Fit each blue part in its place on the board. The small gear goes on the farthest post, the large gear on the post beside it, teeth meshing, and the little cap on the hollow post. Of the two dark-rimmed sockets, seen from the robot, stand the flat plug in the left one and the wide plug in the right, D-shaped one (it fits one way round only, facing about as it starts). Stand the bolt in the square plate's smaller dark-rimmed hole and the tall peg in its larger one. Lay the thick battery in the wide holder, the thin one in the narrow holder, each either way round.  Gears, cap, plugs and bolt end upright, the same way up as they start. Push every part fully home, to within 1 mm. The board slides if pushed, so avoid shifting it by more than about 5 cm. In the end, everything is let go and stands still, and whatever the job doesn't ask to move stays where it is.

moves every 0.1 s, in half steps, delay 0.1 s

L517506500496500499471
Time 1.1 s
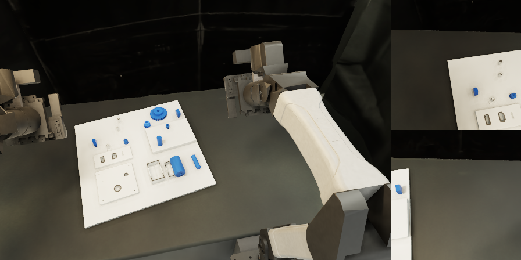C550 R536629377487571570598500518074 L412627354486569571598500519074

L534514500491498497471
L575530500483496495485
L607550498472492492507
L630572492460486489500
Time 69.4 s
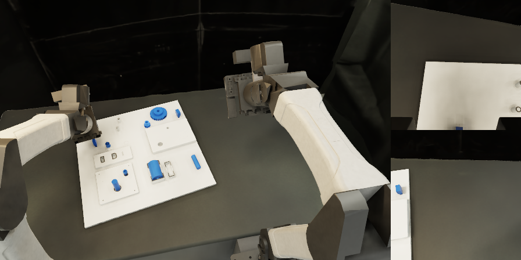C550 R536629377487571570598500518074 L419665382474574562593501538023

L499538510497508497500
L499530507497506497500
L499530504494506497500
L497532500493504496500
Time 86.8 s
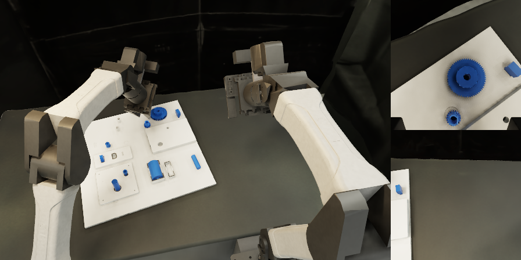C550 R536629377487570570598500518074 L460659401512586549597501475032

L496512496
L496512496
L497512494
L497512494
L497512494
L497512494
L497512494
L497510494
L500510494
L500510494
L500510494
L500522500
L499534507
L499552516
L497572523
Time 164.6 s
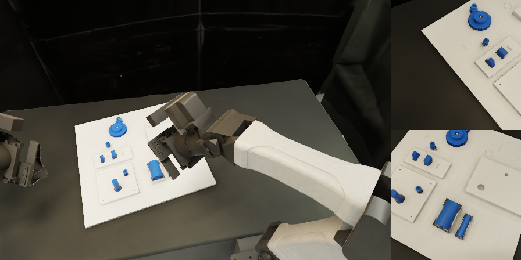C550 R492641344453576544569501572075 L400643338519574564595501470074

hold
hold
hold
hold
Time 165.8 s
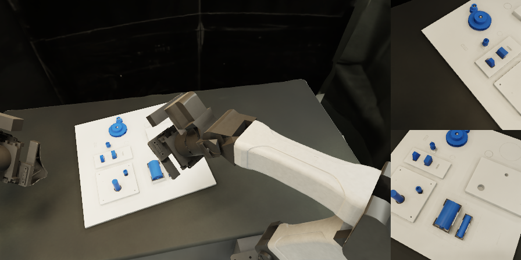C550 R492641344453576544569501572075 L400643338519574564595501470074

done
